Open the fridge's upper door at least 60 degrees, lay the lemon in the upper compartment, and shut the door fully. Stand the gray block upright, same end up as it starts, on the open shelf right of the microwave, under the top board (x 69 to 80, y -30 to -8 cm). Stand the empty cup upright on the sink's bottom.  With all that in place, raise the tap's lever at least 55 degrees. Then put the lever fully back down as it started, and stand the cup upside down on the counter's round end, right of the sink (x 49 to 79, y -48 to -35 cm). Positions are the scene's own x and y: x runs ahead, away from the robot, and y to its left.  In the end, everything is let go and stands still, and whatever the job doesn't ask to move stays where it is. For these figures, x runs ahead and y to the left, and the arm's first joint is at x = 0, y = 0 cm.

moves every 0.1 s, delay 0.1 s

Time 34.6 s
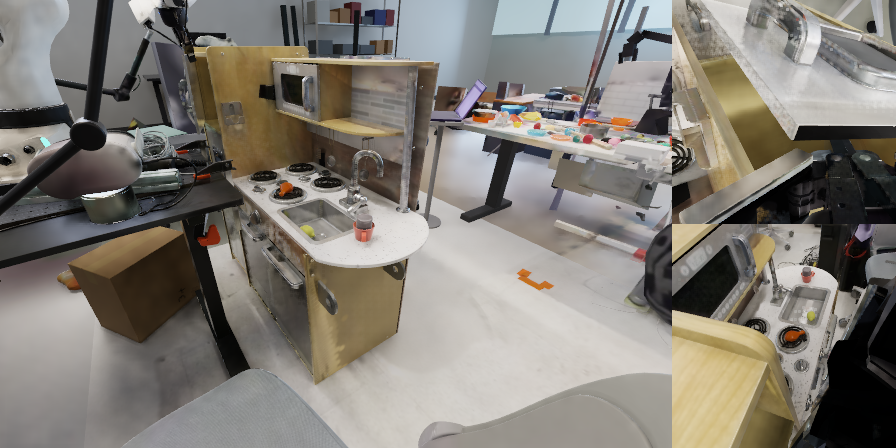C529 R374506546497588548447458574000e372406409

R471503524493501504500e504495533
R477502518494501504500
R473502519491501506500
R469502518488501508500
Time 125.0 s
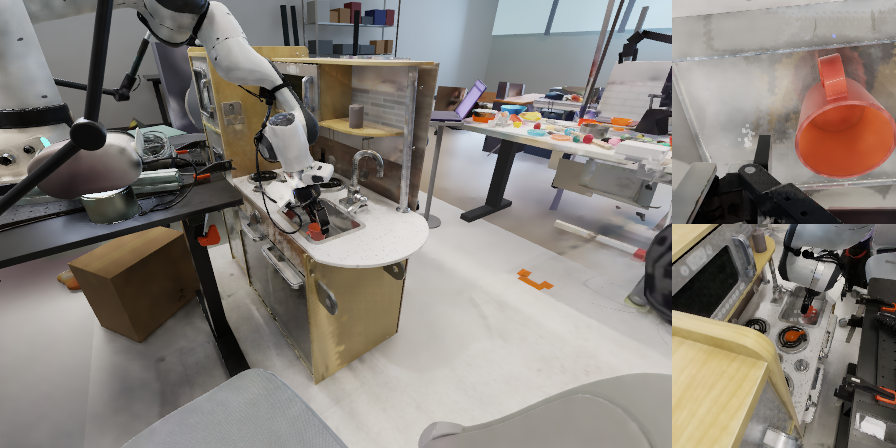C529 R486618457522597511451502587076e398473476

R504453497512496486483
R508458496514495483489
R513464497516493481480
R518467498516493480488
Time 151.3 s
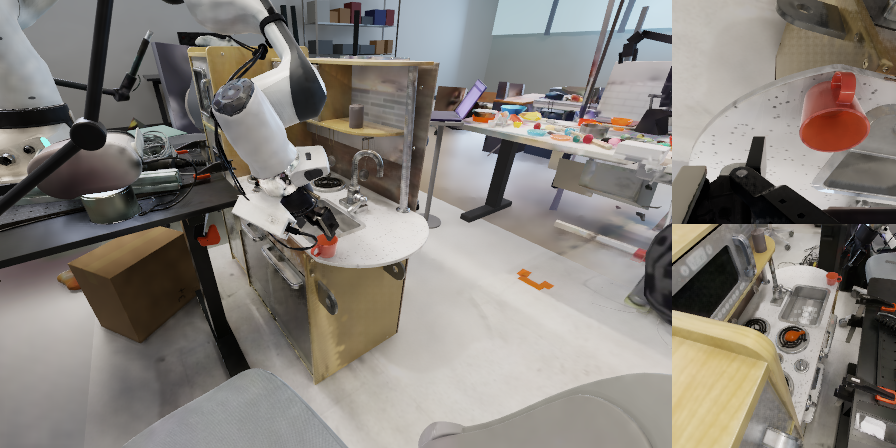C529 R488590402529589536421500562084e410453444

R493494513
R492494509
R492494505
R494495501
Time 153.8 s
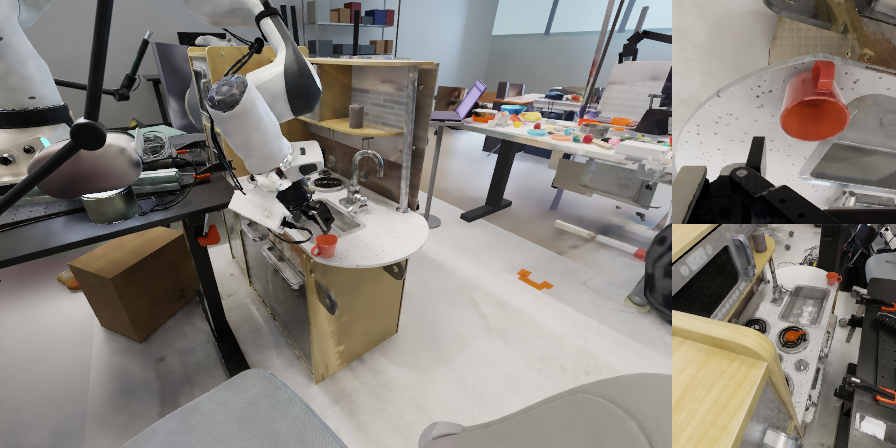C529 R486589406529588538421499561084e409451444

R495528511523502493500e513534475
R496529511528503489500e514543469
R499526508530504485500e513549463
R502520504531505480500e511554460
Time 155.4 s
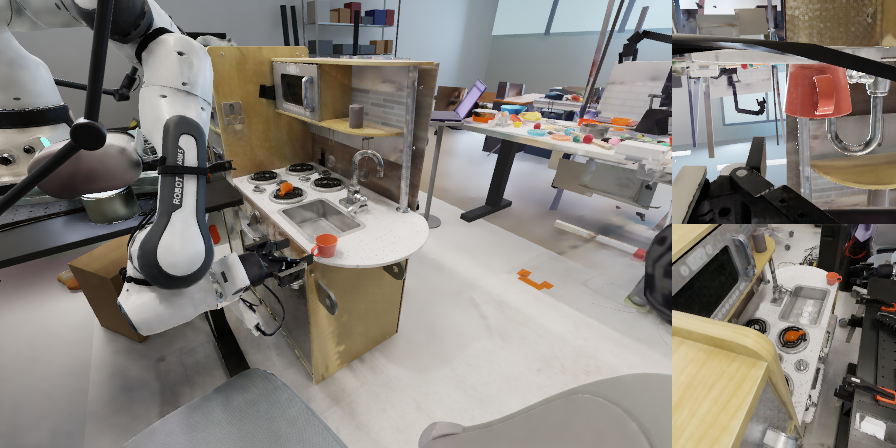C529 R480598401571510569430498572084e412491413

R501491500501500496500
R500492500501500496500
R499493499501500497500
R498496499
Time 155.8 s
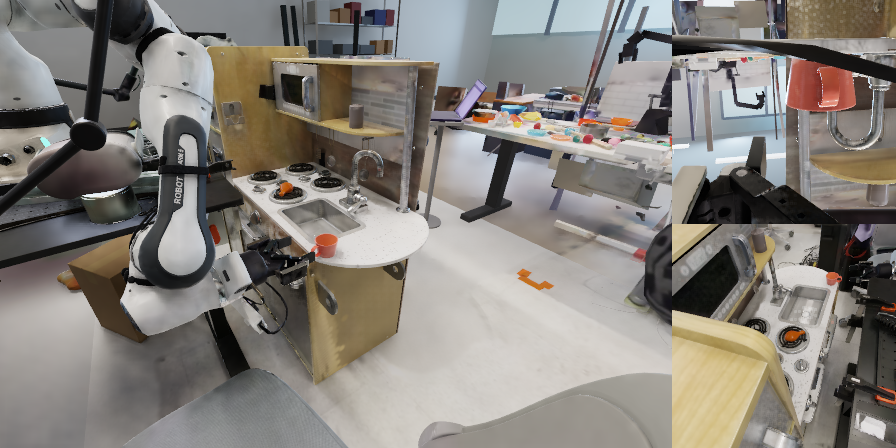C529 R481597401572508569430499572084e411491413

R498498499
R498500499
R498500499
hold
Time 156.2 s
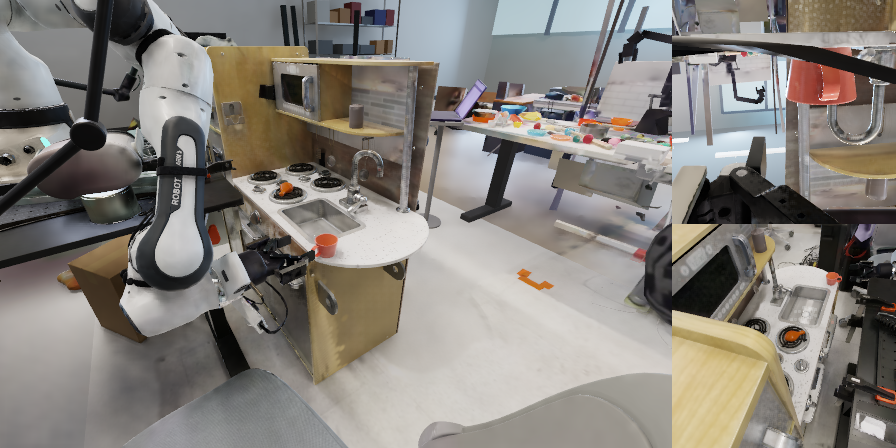C529 R481596401572506569430500572084e411491413

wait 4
R509506510
R519512519
R526516526
R530520528
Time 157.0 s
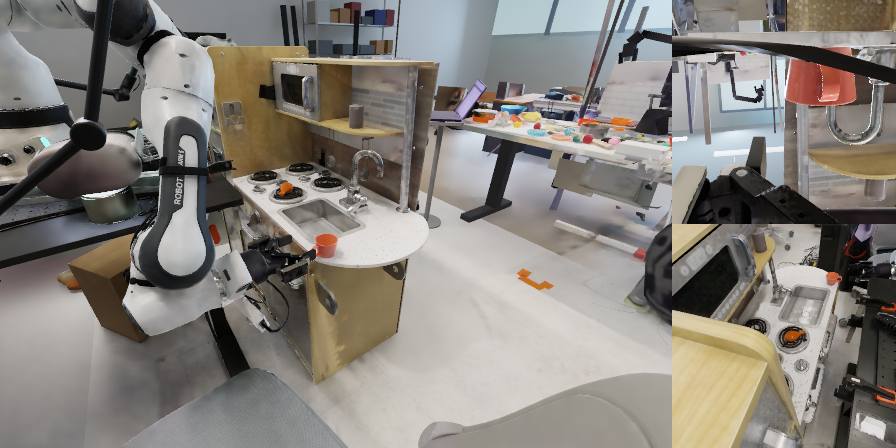C529 R482596403571506570430500572084e411492414

R528521524
R521516514
R518514508
R517512505
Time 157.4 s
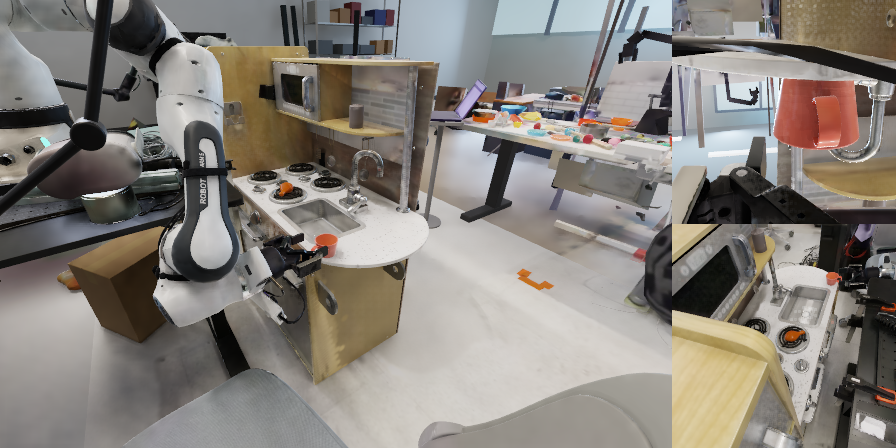C529 R488600411571506571429502571084e411494418

R517511505501502502500
R516510505501502503500
R515509505501502503500
R515509504501502503500
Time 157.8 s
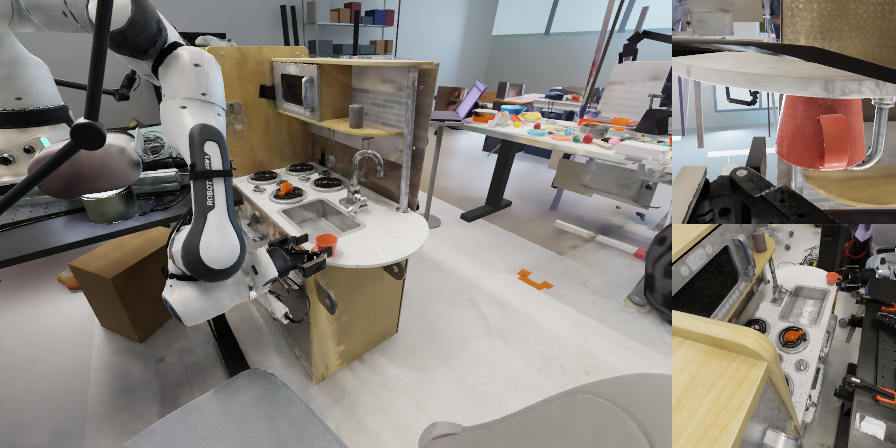C529 R490602413571506570429502571084e411496418

R515509505501502503500
R513508503501501503500
R513508504501501503500
R513508504501501503500
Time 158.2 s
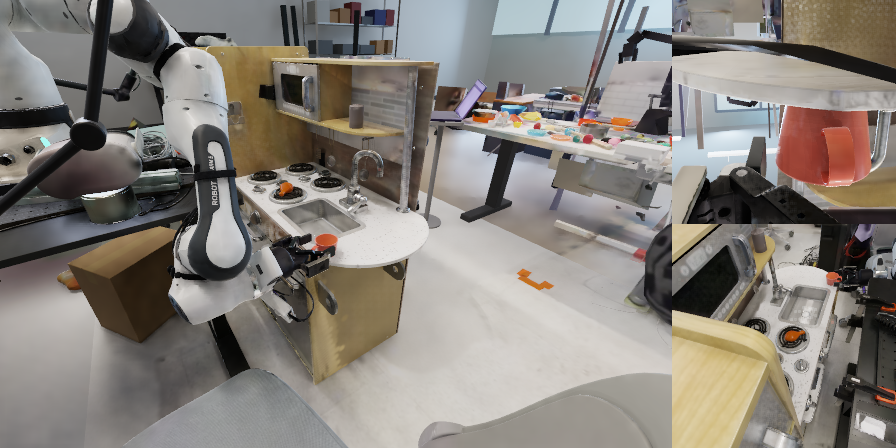C529 R492602414571506570429502571084e411496418

R512508502502502503500
R510507502502502503500
R509507500501502503460
R508506499501502503460
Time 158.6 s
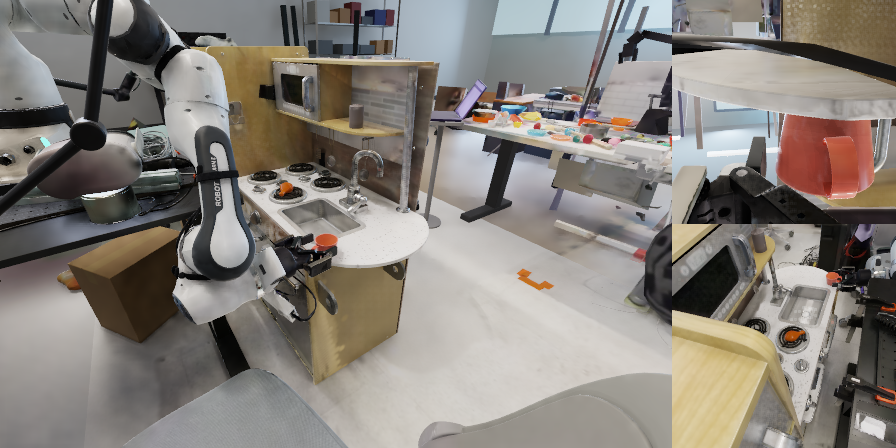C529 R493603415571505571429502571083e411497419

R509505499501502503460
R509505499501502503460
R507504500501501503460
R505503499501501502460
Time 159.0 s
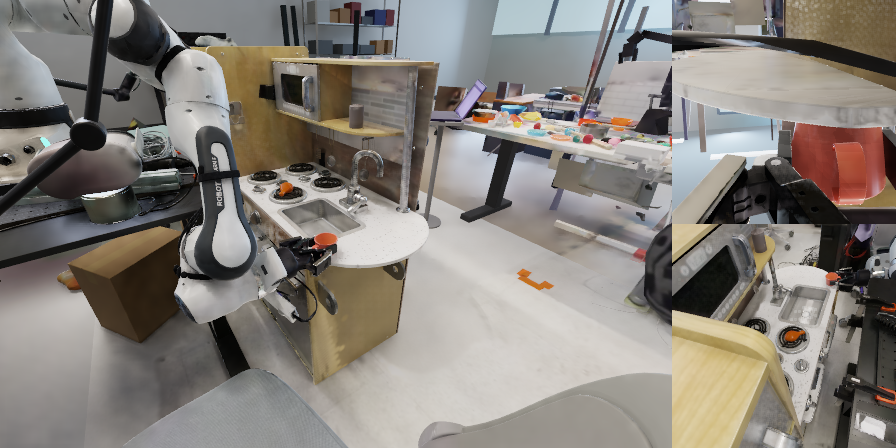C529 R494604415571506570430501571056e411497419

R502503499500501501460
R500503498500501501460
R499503498
R498503498
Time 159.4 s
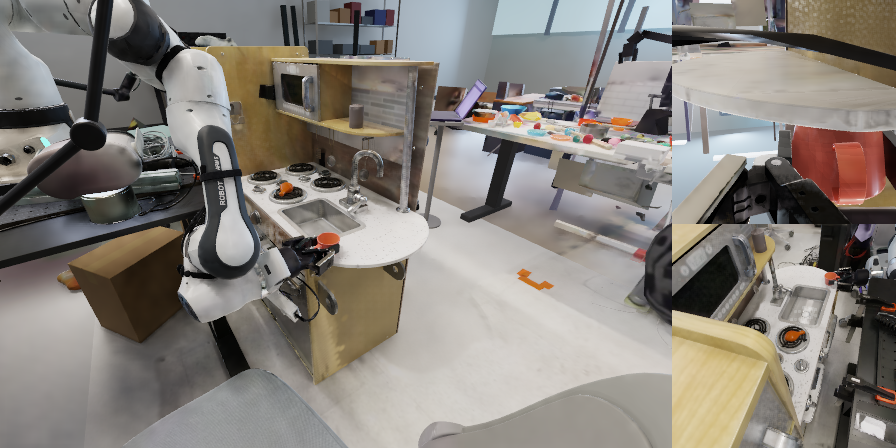C529 R496604415571506570430500572056e411497419

R498503498
R498503498
R498503498
R498503498
R498503498
R498503498
R498503498
R498503498
R498503498
R498503498
R498497498
R498491498
R498479498
R498468498
R498457499
R497449501
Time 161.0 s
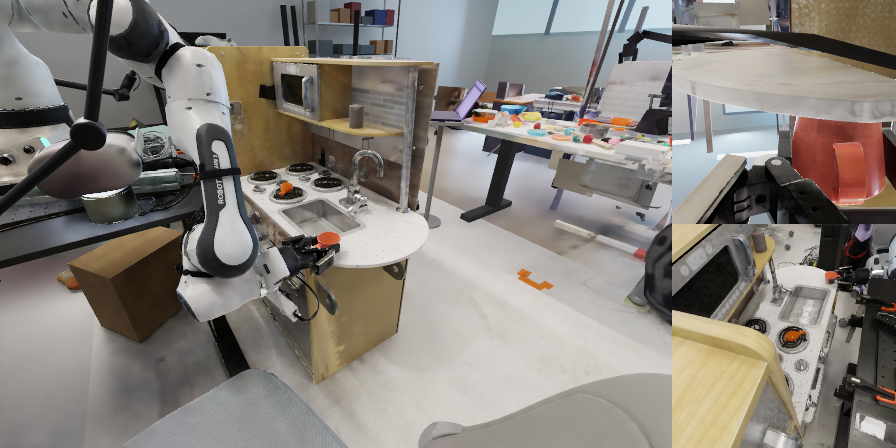C529 R496602414573506569431499573056e411495419

R495456505
R493466507e507469516
R490475507e504479514
R489482507
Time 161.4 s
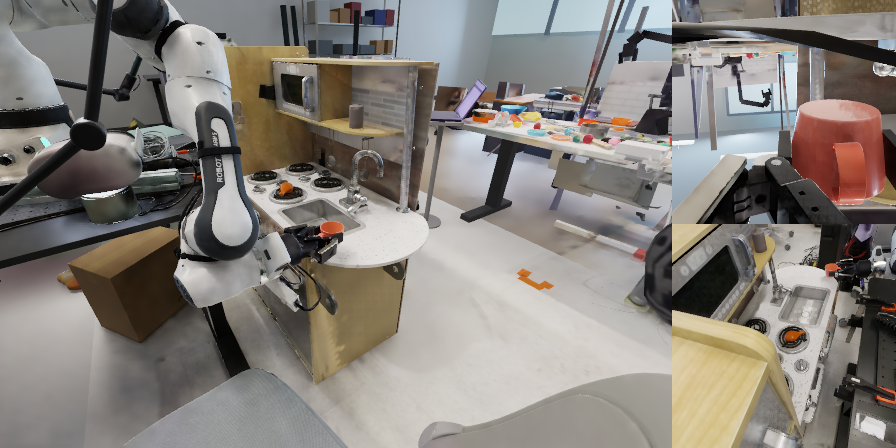C529 R498594413573508568432500573056e413488420

R490483505
R492482504
R494484502
R496489501
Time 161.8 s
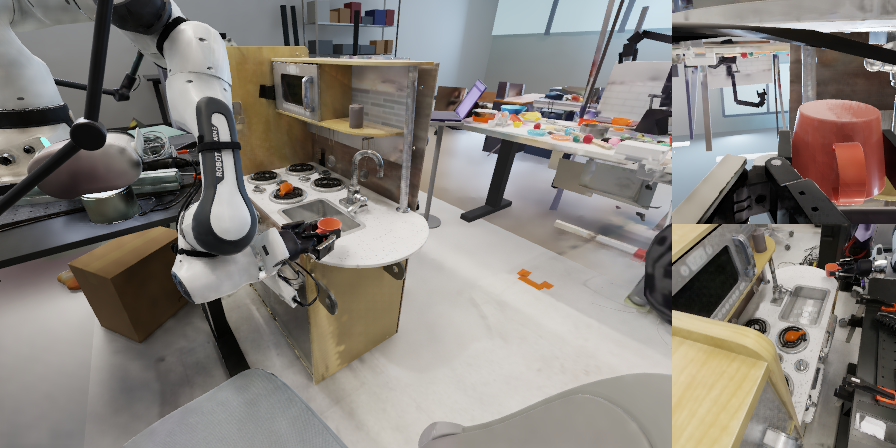C529 R496592415572507569431500572056e413487422

R496495501
R497499501
R498502500
R499503500
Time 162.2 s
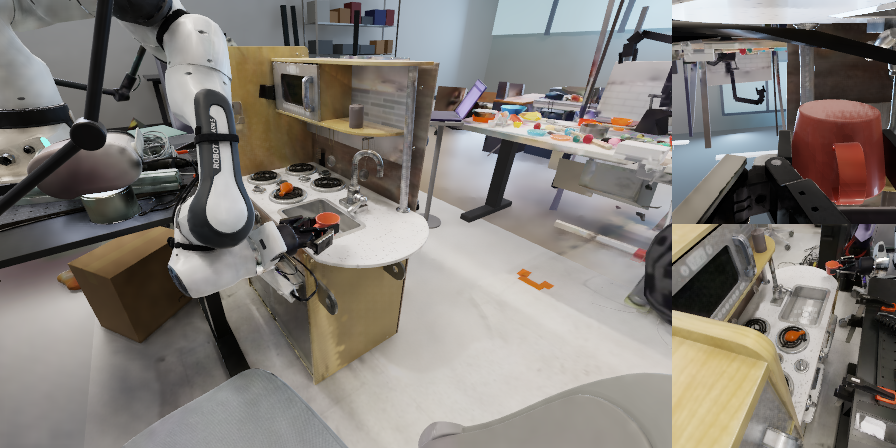C529 R495589415572507569431499572056e414484424

R500502499
R501502500
R501502500
R501502500e499504498
R501502500501499500490e499504498
R501502500503499502490e499504498
R502502500505500504490e499504498
R502502500507500506490e499504498
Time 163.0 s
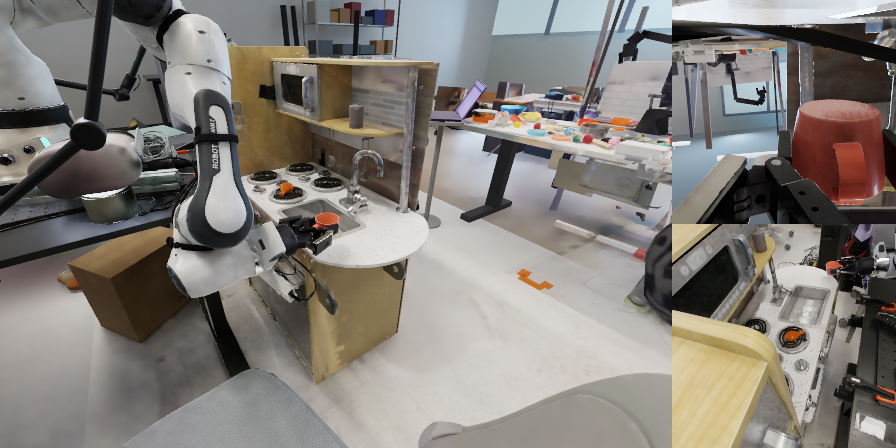C529 R495589415572507569431498572056e414484424

R502502500509500508490e499505499
R502502500511500510490e499505499
R503503500513500512490e499505499
R503503500514500513490e499506500
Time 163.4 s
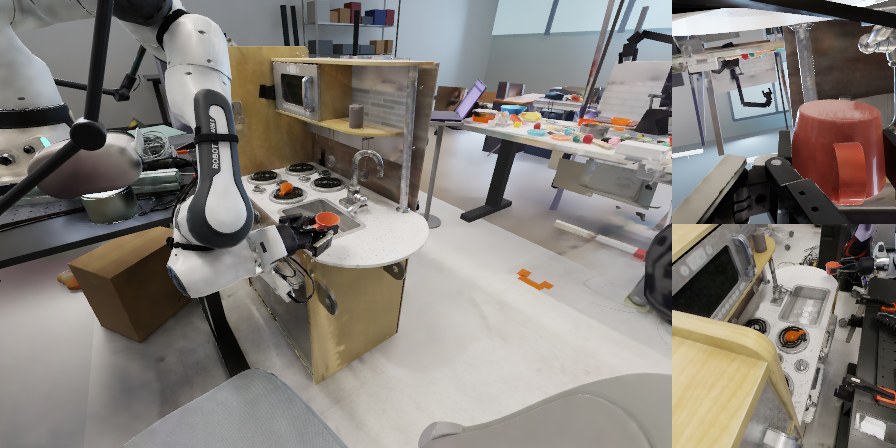C529 R495589415572507569432486572056e414484424

R503503500515500514490e499506500
R503504500517500516490e499507501
R503504500518501517490e499507501
R503505500519501519490e499508502
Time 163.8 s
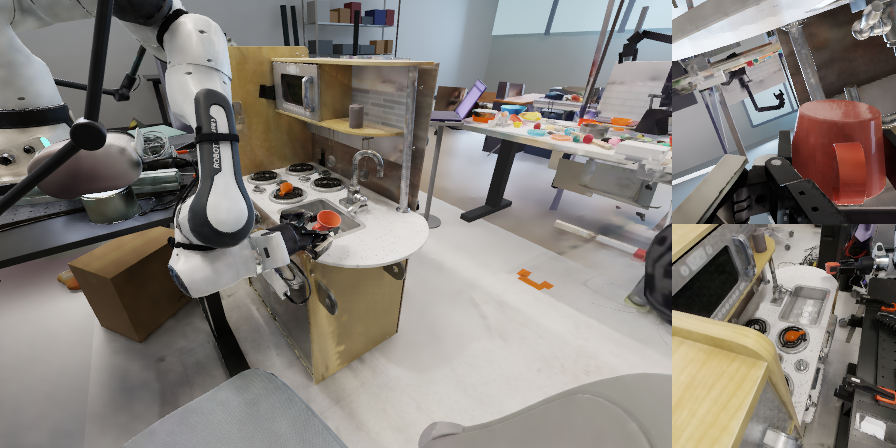C529 R495589415571506570436466569056e414484424

R504505500520501520490e499508502
R504506500521501521490e499509503
R505506501522501522490e499509504
R505507501523501523490e499510504
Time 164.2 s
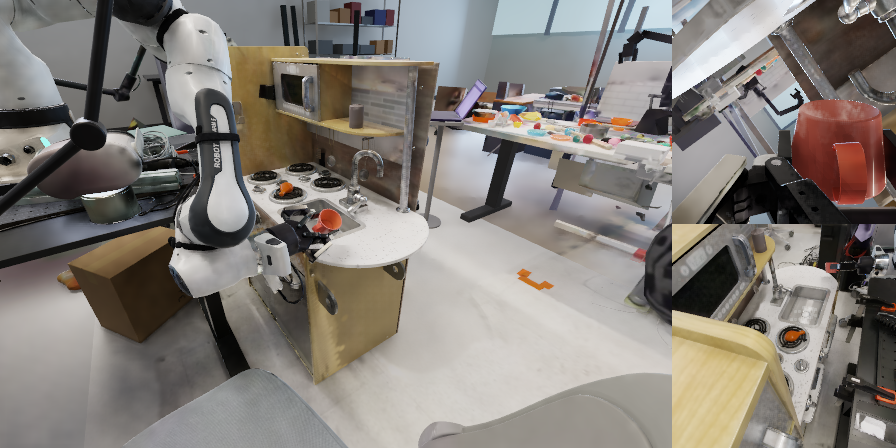C529 R496588416571506570446441560056e414484424

R505507501523501524490e499510505
R506507500524502524490e499510505
R506507500525502525490e499510505
R507507500525502525490e499511505
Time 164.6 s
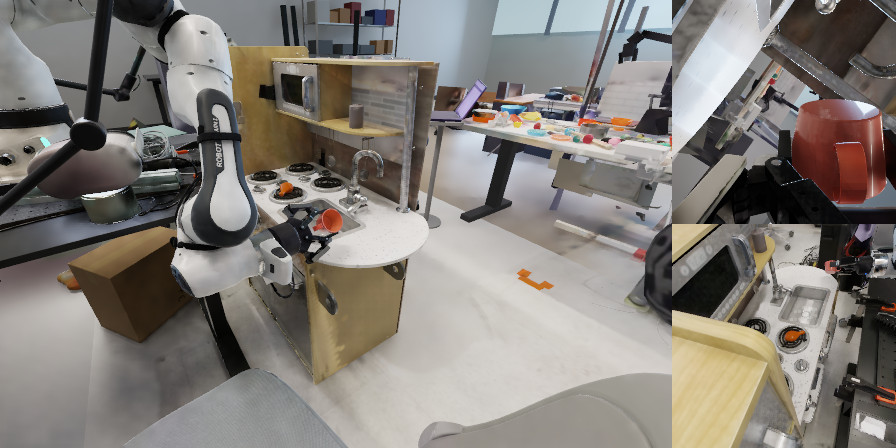C529 R496588416570506571463417543056e414485424

R506508500525502526490e499511506
R507508500526502526490e499511506
R507508500526502527490e499510506
R507508500527502527490e499510506
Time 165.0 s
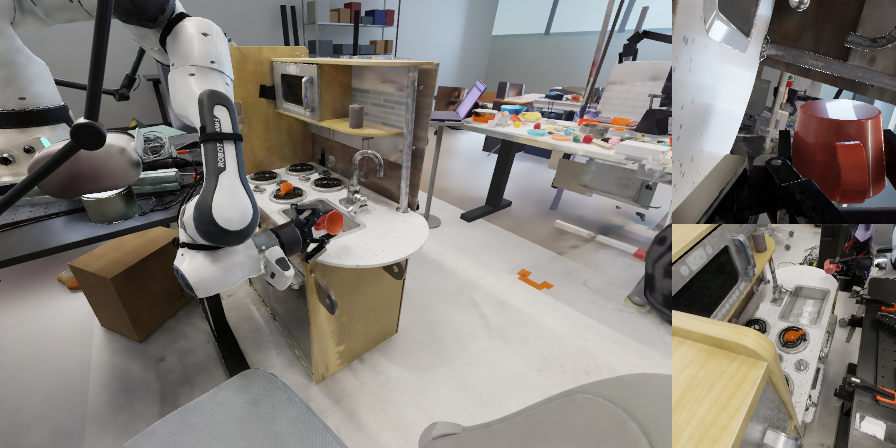C529 R497588416570505571487403520056e414485425

R507507500527503527490e499510506
R507507500526503527490e499510506
R507508500526502527490e499509506
R507508500526502528490e499509506
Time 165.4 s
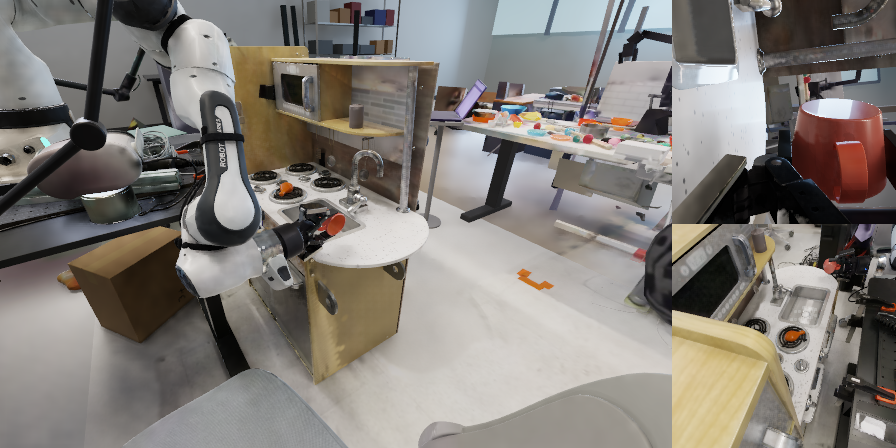C529 R498588416570504571513401493056e414486426

R507508500526502527490e499510505
R507508499526503527490e499510505
R507509500525503527490e499510506
R507509500525503526490e499510506
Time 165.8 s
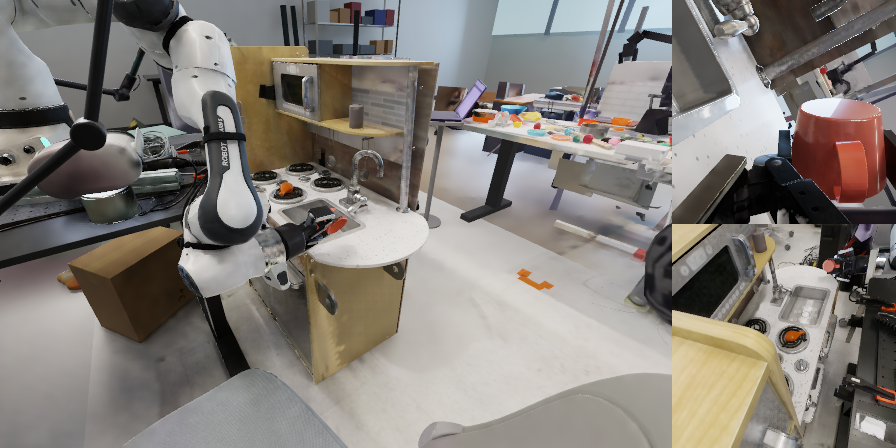C529 R499588417570504571538413467056e414487426

R507509500524503526490e499510506
R508509500523502525490e499510505
R507509500522502524490e499510505
R508510499521502523490e499510504
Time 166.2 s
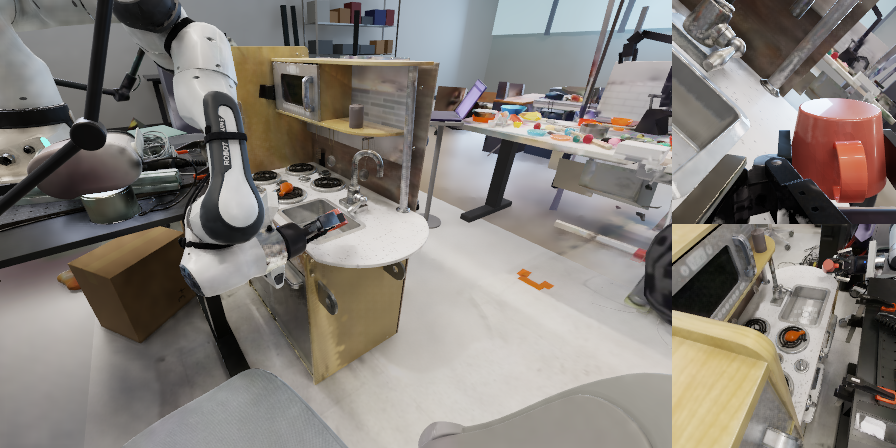C529 R500588417570504571556435448056e413487427

R507510499521503523490e499510504
R507510499520503522490e499509505
R507510500518503521490e499509505
R507510500517502519490e499509505
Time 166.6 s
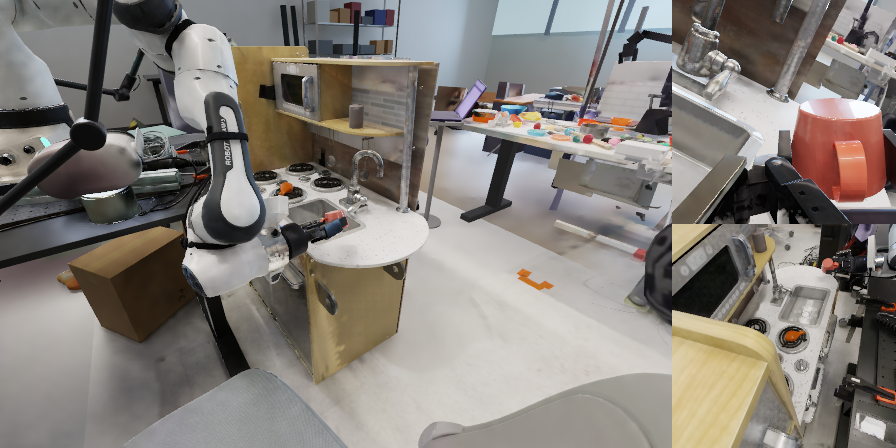C529 R500588417571504571566460436056e413488427

R507510500515502518490e499509505
R507510499514502517490e499509504
R506510499513502516490e499508504
R506510499511502514490e499508504
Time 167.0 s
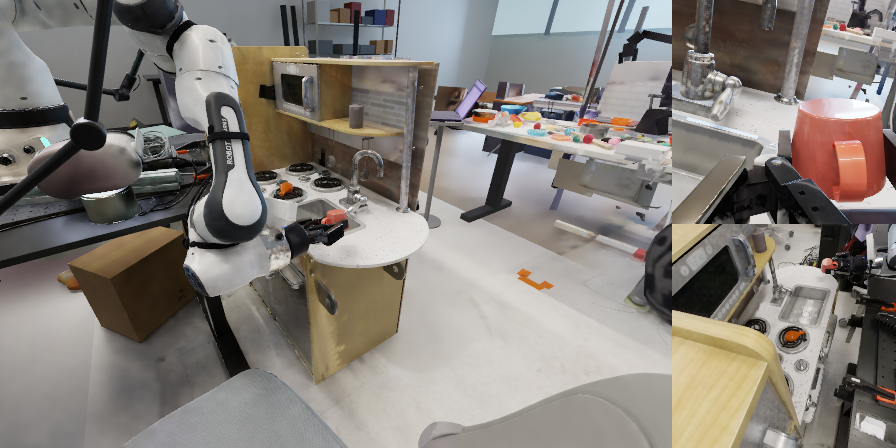C529 R501588417571504571570481431056e413488428

R506510499509502512490e499508504
R506510499508502510490e499508504
R506510499506502509490e499508504
R506510499504502507490e499508504
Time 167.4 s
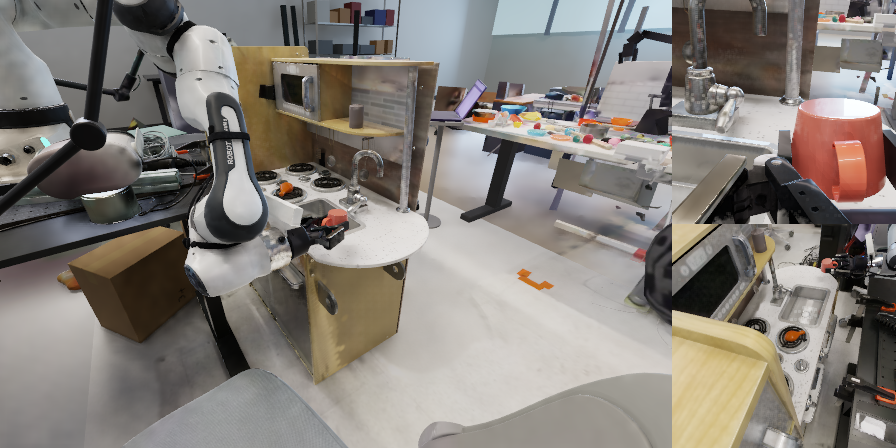C529 R501588417571504571571495429056e413489428

R505510499502502505490e499507504
R505510499501501504490
R505510499500501504490
R505509499500501503490
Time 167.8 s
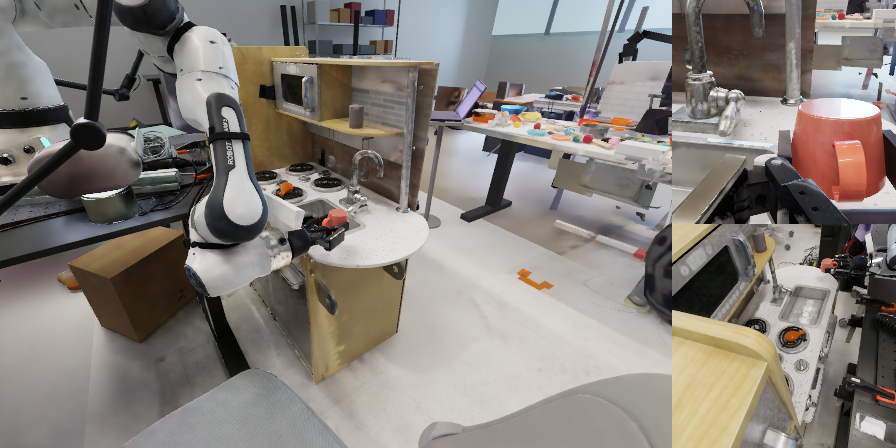C529 R501588417571504570571499429056e413489428

R504508500
R503506501
R501504500
hold
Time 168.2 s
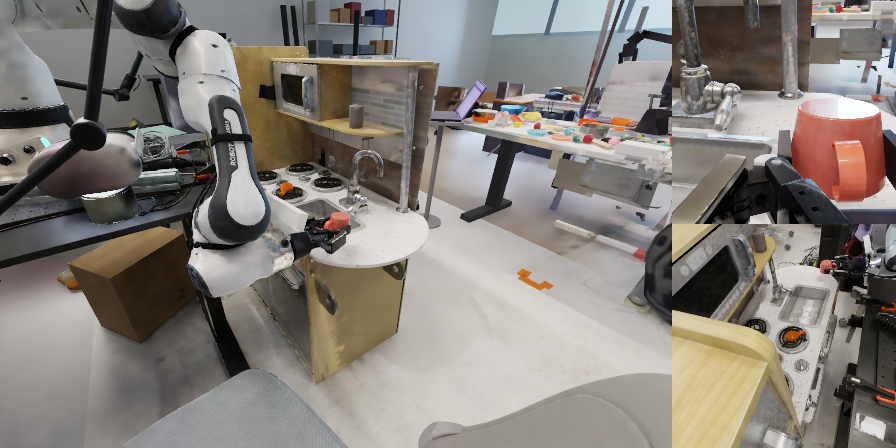C529 R502591417571506570570500429056e413490429

hold
R500498499
R501498499
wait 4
R500507500
R500515500
R500522500e497511479
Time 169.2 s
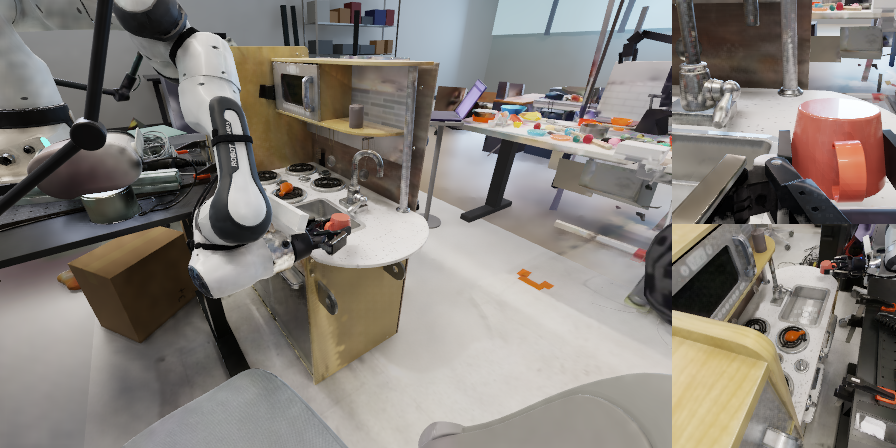C529 R503591417571506570570500429056e413491429

R500525500e496513474
R500521500
R500517499
R500514500
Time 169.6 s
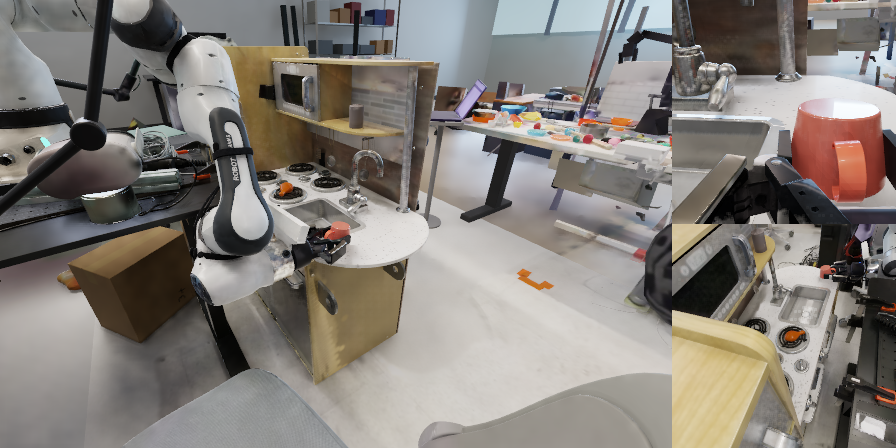C529 R503598417572507569569503428056e412494425

R499514502499498498490e496507479
R499512504498498498490e497503479
R499510503499499497490
R500508501499499497490
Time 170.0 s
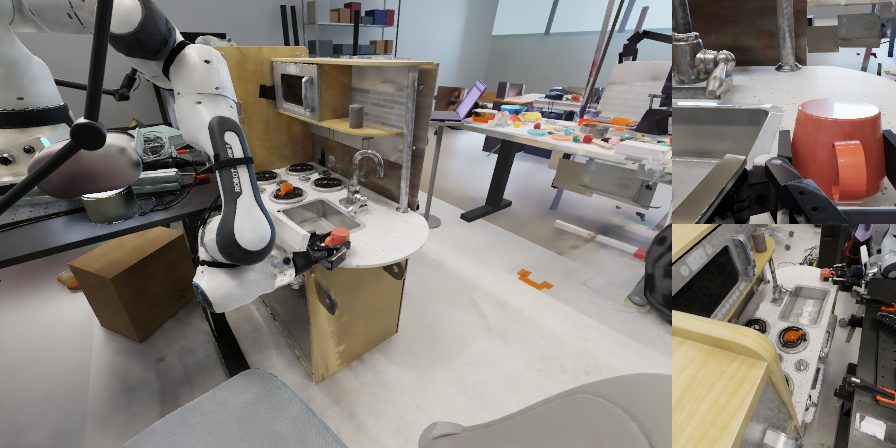C529 R503602417572507569569503428056e411497421

R499506501498499497490
R498507503498498498490
R498508504498498498490e497502483
R498507504498498498490e497501484
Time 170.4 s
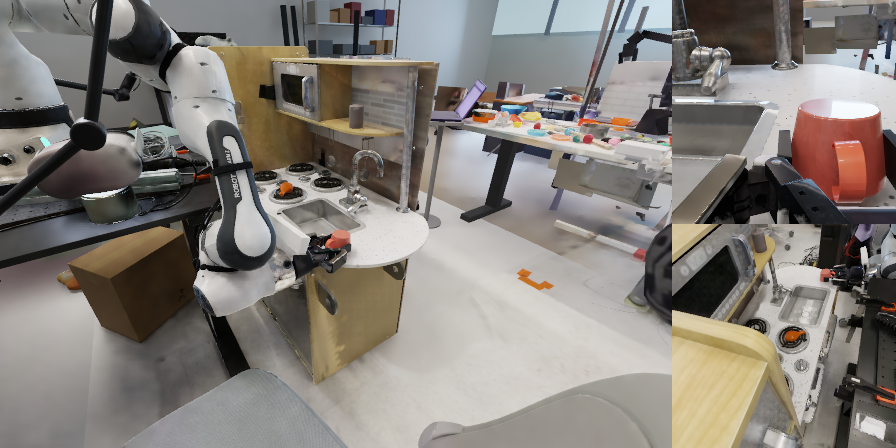C529 R503603416572506569569503428056e411498419

R498503502499499497490
R499500500499499497528
R499500501498499497528
R498500503498499498528
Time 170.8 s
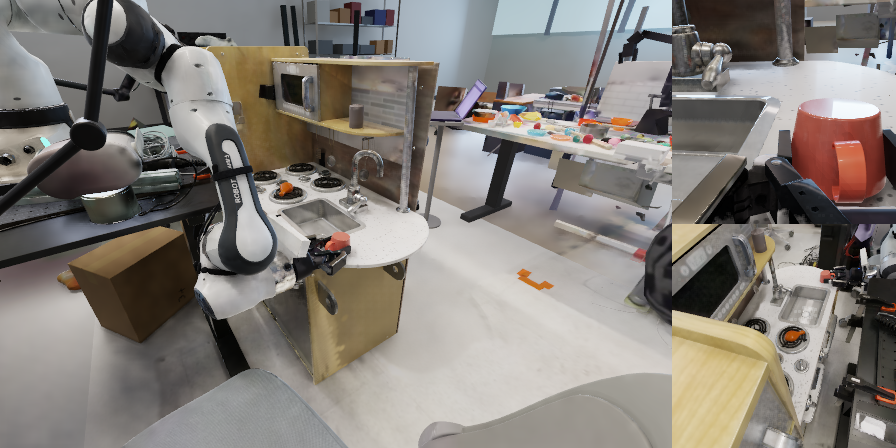C529 R503604416572506569569503428059e410498416

R498501504498499498521
R498500503498499498512
hold
R500498499
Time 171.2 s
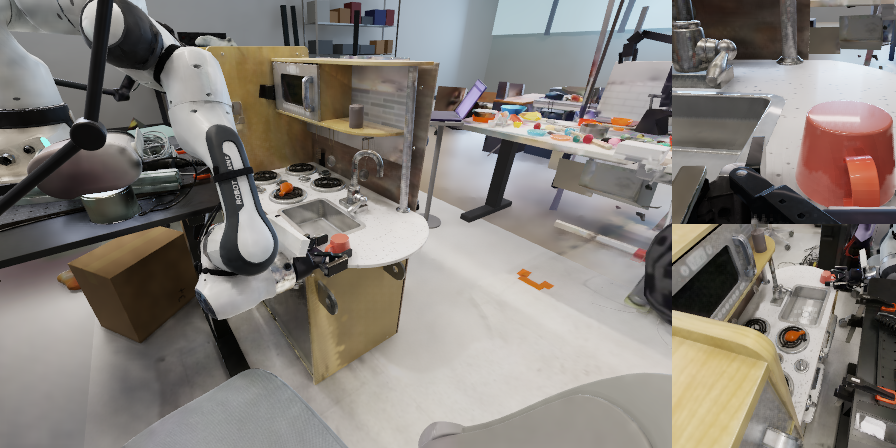C529 R503605417571506570570501428084e410498415

R501498498
hold
hold
hold
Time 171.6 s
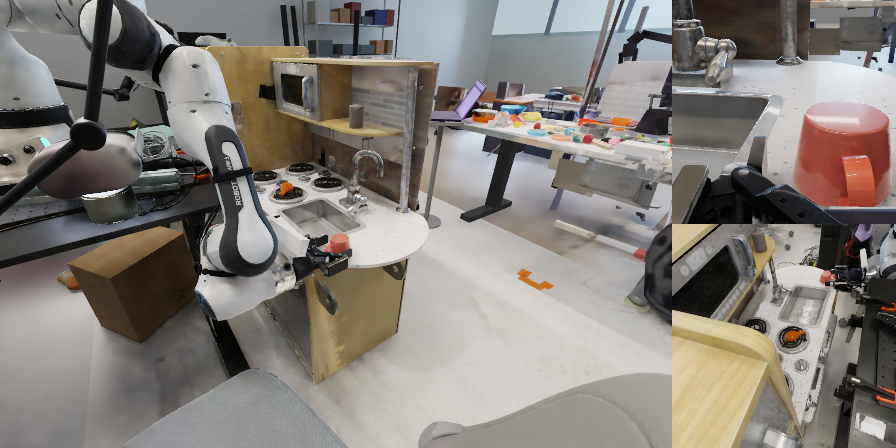C529 R503604417571506570570500429083e410498415

hold
hold
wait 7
R499490501
R499479501
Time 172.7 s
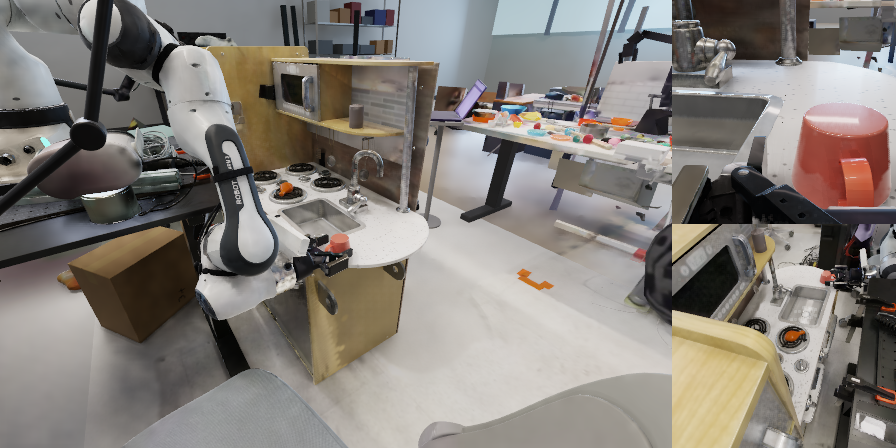C529 R503604417571506570570500428083e410497415

R500467500
R500458501
R499451500e509451504
R498446499e508448505
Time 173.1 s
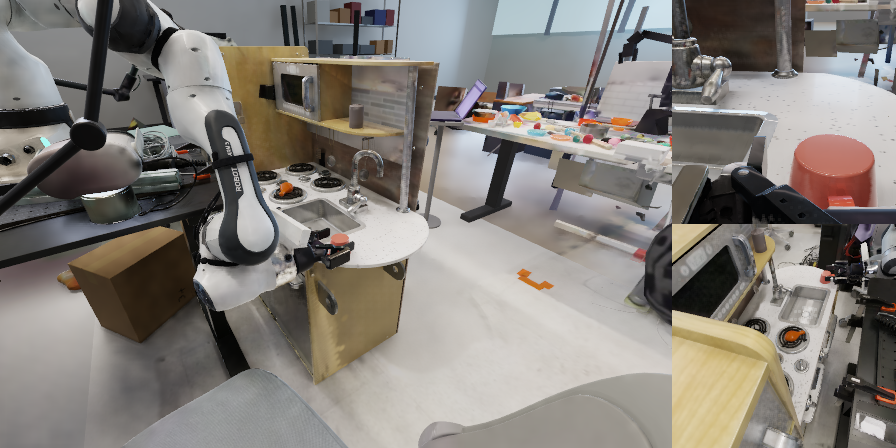C529 R504597416572506569569500428083e412491415

R496458499
R495472500
R494486502
R494494503
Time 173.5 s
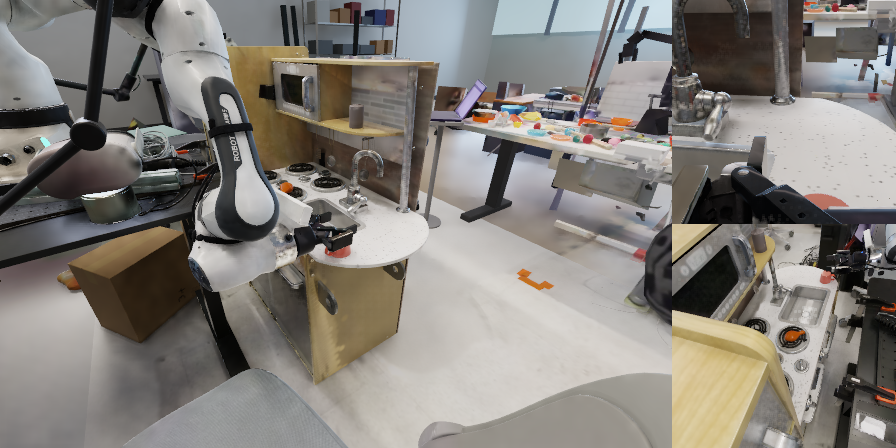C529 R505587415572507569570500428083e413480416

R495497503
R498497501
R500496499
R502497497
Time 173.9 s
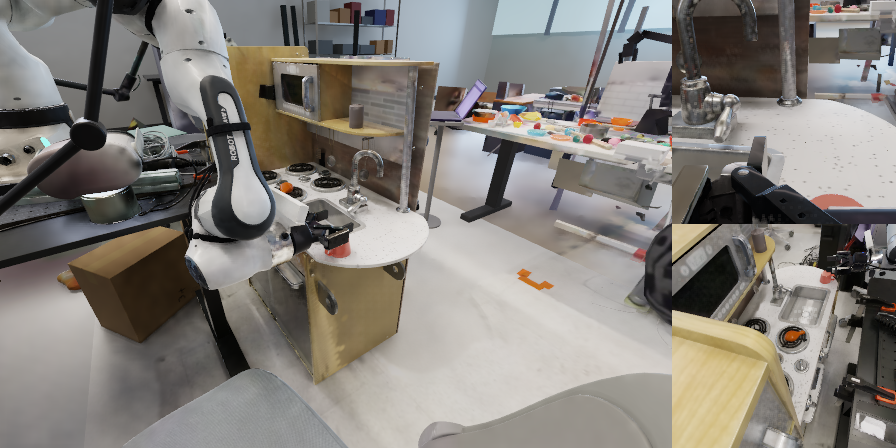C529 R503586417571506570570501429083e413479417

R502498497
R502499497
R502500498
R502500499
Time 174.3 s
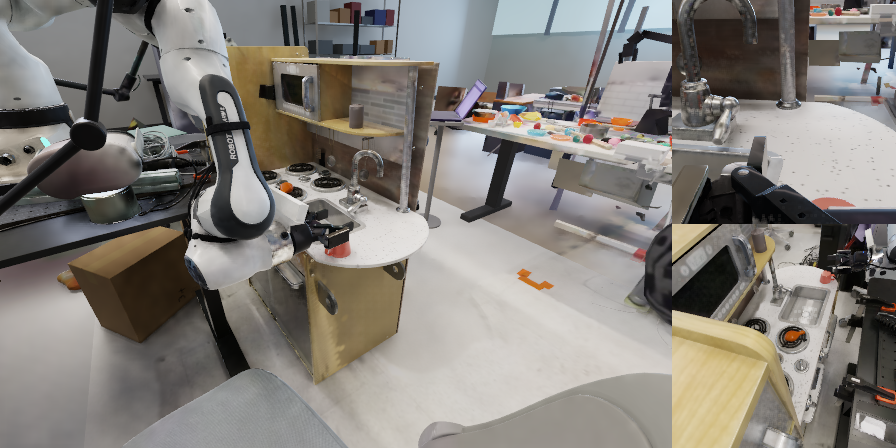C529 R503585416571506570570500429083e413479416

hold
hold
hold
hold
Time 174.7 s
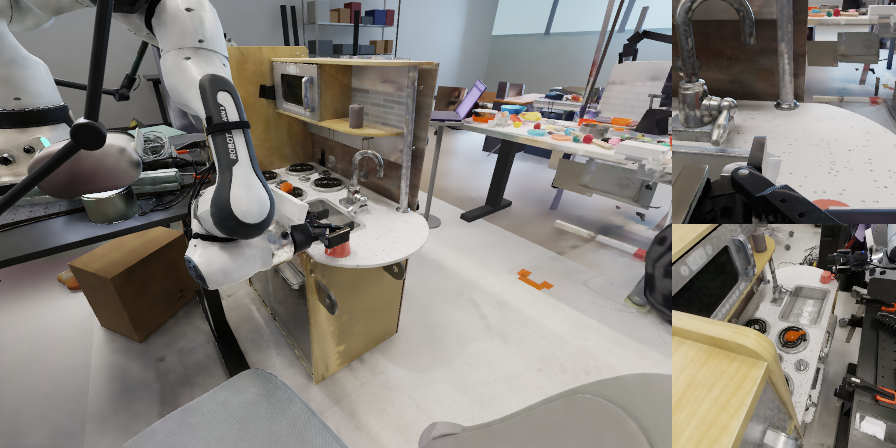C529 R503585416571506570570500428083e413479417

hold
hold
hold
hold
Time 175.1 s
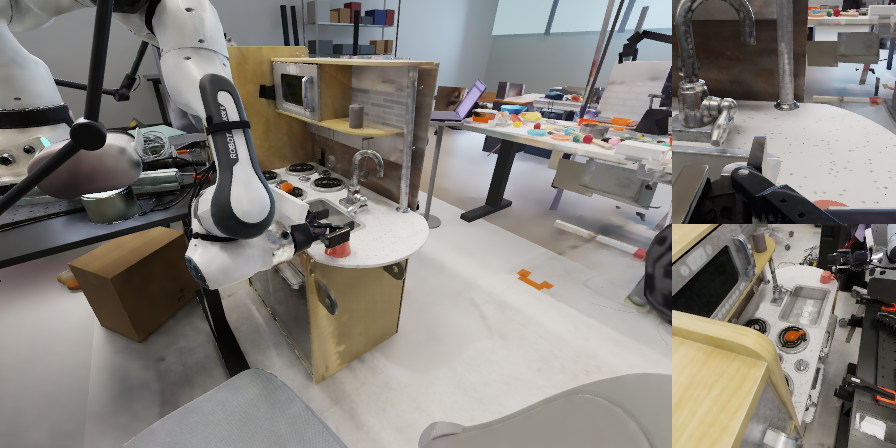C529 R503585416571506570570500428083e413479417

hold
hold
hold
hold
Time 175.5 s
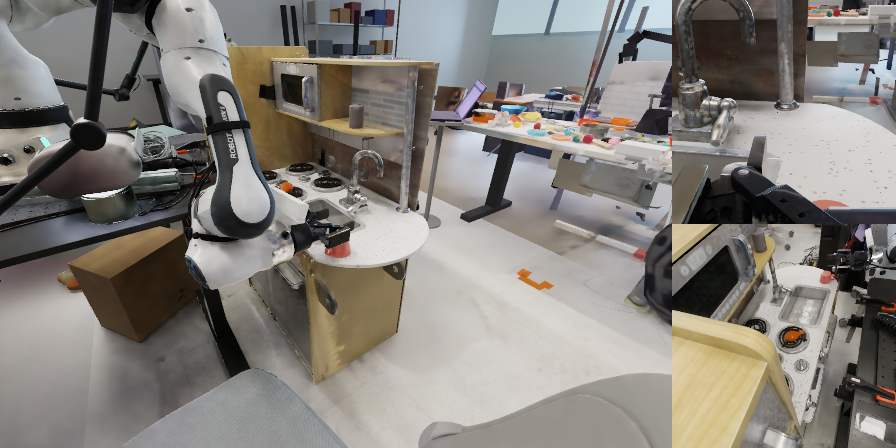C529 R503585416571506570570500428083e413479417

hold
hold
hold
hold
